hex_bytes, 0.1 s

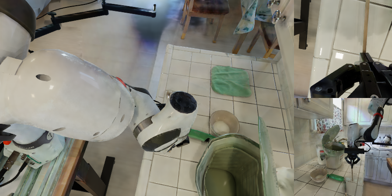R 88 761 278, 0 100 3, 100 0 2, 4. Camera 831, 0 83 56, 100 0 0

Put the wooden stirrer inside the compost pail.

800800800800800800FFC
